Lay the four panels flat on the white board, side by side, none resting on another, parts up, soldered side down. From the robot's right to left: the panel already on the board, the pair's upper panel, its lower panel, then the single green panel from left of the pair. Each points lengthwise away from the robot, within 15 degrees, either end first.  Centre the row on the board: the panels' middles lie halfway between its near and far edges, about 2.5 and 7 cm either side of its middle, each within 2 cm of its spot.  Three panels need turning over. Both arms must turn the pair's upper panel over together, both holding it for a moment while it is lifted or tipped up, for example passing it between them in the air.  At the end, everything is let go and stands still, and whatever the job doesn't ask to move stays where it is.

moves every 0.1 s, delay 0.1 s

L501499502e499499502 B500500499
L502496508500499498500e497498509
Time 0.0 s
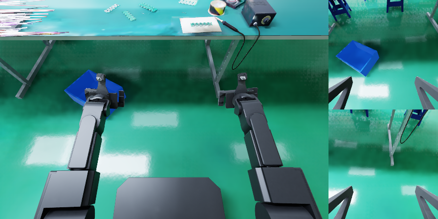C561 R577633348510556583599484499100e582607231 L441632347492553585599512501099e435608230

L504492517501497496500e494496519
L508485529501497495500e490493532
L508482535500497494500e486488541
L505481538499495494500e483484547
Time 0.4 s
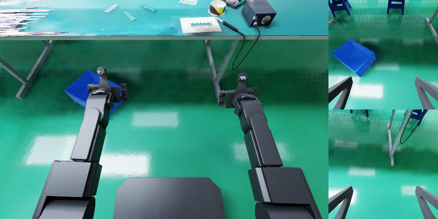C561 R577633348510556583599484499100e582607231 L444628354493553585600503506099e434606237

L504482538497494494500e482479551
L503483538495493494500e482474554
L497483536493491495500e482468556
L490483533491490497500e481462556
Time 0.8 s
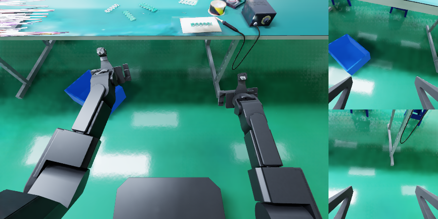C561 R577633348510556583599484499100e582607231 L447622368491559580598490518099e428598257

L482483529489488498500e481457553
L474483523488485499500e482453550
L466482517488483500500e483450545
L460480511488482501500e483449539
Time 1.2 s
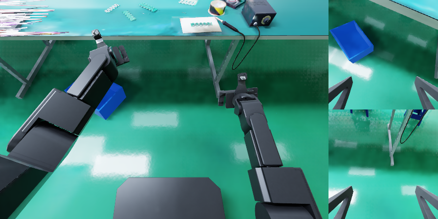C561 R577633348510556583599484499100e582607231 L442615378482572567591486539099e422582278

L453478505489480501500e484448533
L450476501490478502500e485449528
L449474496491478503500e487452523
L454474493492480502500e489456517
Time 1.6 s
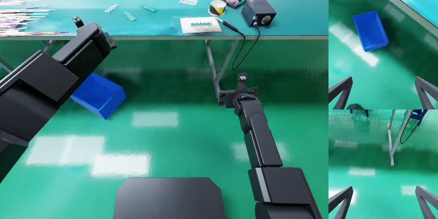C561 R577633348510556583599484499100e582607231 L428608379468583547575492565099e417563291

L458475491493482501500e489462512
L463478490495484501500e491468508
L470483492497487501500e493476505
L479490495498492502500e495486502
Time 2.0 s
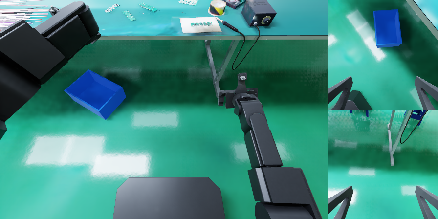C561 R577633348510556583599484499100e582607231 L415599376460587531558498581099e414549296

L488496497499496501500e497494500
L493499497
L494499498
L494499498
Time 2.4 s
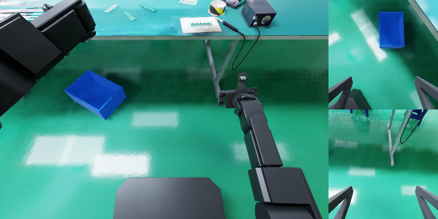C561 R577633348510556583599484499100e582607231 L413597375459587528554499584099e414546297

L494499498
L494499498
L495499499
L498500499
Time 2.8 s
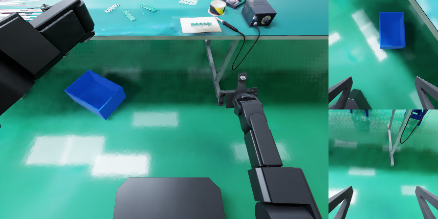C561 R577633348510556583599484499100e582607231 L411597375458587527554499584099e413546297

hold
R494498503500498501500e501499503
R477492512501493502500e502498512
R452484523501485505500e505495526
R427472534502476506500e507490542
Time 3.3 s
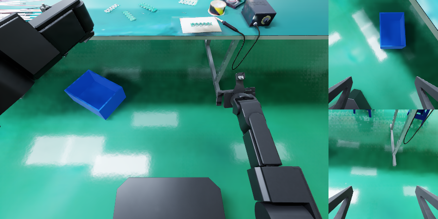C560 R571632351503556583599487505100e582606236 L411597377458587527554499584099e412545299

R416461536503470505500e510485553
R408458527502465503500e512479559
R404458515501462501500e512472563
R407460501500460498500e512465565
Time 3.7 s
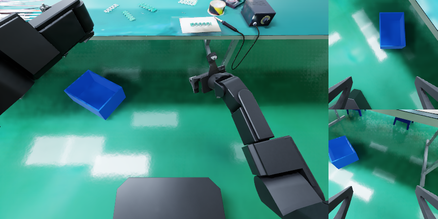C560 R534617362461553576588496548100e584600255 L411597377458587527554499584099e412545299

R418465489500459494500e512458565
R434471478499459491500e511452562
R454480472498462488500e511447557
R473487471497465486500e510444551
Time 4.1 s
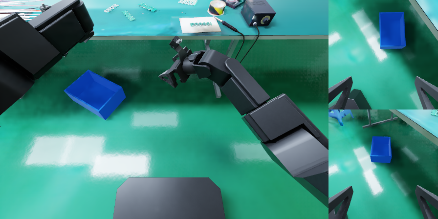C560 R500603354428556540545494589100e588584280 L411597377458587527554499584099e412545299

R490492472497469485500e509442544
R504494477497474485500e508444536
R516497481497478485500e507447529
R521497487497483486500e506453522
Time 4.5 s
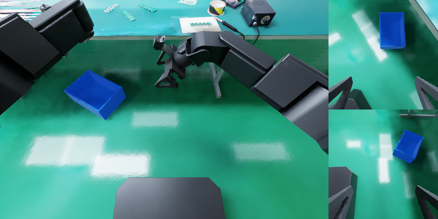C560 R494598341429570504500495600100e591563296 L411597377458587527554499584099e412545299

R523497492497487488500e505461516
R519497495498491491500e504471511
R513499499499496494500e503482506
R508500500e503491502
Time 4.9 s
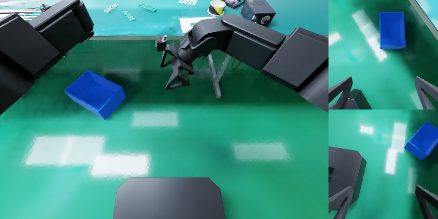C560 R501596337439579489482500598100e592549303 L411597377458587527554499584099e412545299

R505500501
R503500501
R503499501
R503499501
R503499501
R502499501
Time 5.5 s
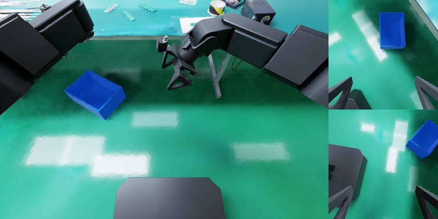C560 R502597337441580489481500598100e592548303 L411597377458587527554499584099e412545299

R501499501
hold
B505499499
B510498499
B514496498
B518495498
B520494498
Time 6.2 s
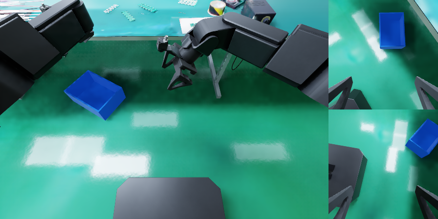C560 R502596338441580489482500598100e593547304 L411597377458587527554499584099e412545299

B520494498
B521494497
B521494497
B520494497
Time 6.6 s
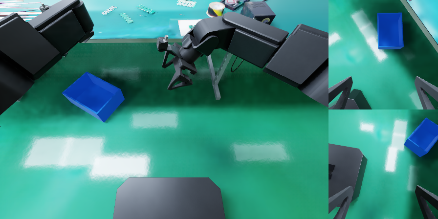C560 R499594342441580489482500598100e589545307 L408594381458587527554499584099e409543303

B520494498
B520495498
B520495498
B520495498
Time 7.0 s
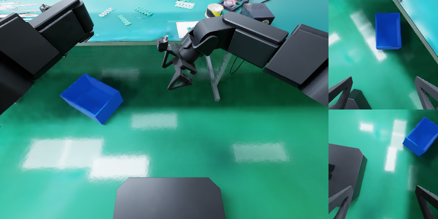C560 R502596339441580488481500598100e592547306 L409596377458587527553499585099e412545299

B521494497
B521494497
B521494497
B520494498
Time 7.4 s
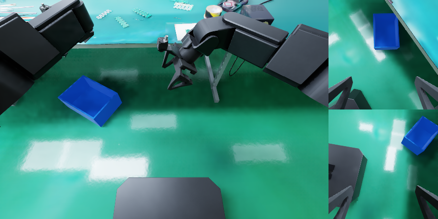C561 R503597337441580489482500598100e594548303 L412597376458587527553499585099e413546298

B520494498
B520494498
B520494498
B520494497
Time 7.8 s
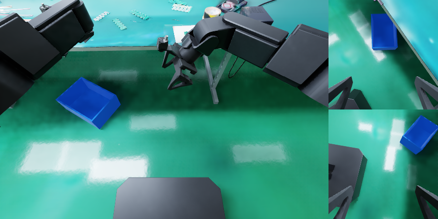C560 R503600333441580489481500598100e594551299 L411600372458587527553499585099e413549294

B520494497
B520495498
B520495498
B521495498
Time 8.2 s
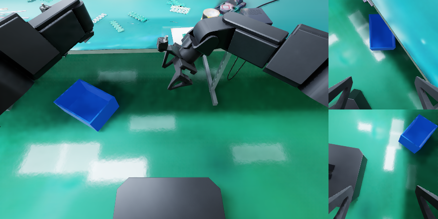C560 R501596337441580488481500598100e592547304 L409597376458587527553499585099e411545298

B521494497
B521494497
B521494497
B520494497
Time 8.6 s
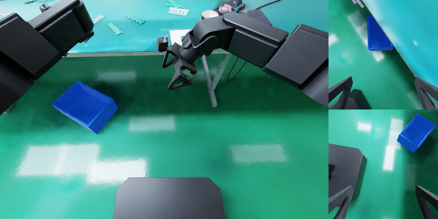C560 R504595338441580489482500598100e594546304 L412595378458587527554499584099e413544300

B520494498
B520494498
B520494498
B520494498
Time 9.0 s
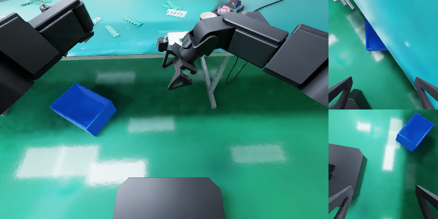C562 R506597333441580489482500598100e596548299 L414597373458587527554499584099e416546295

B520495497
B520495497
B520495497
B520494498
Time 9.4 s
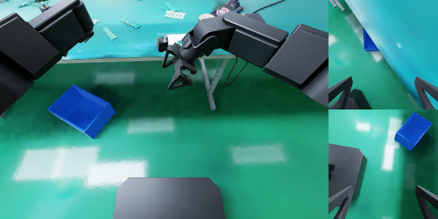C560 R500591336441580489482500598100e590542301 L408591375458587527554499584099e409540297

B521494498
B521494498
B521494497
B521494497
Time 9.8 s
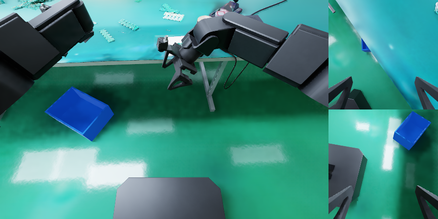C560 R502598336441580489482500598100e592549302 L410598375458587527553499585099e412547297

B520494498
B520494498
B520494498
B520495497
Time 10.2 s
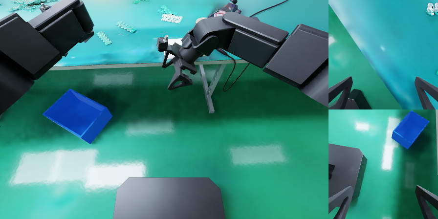C560 R502596337441580488481500598100e593547304 L410596376458587527553499585099e413545298

B520495497
B520495497
B520494498
B520494498
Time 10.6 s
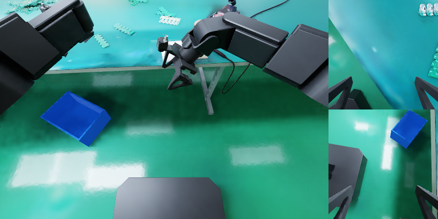C560 R501596338441580489482500598100e592547304 L409596377458587527554499584099e411545299

B521494498
B521494497
B521494497
B521494497
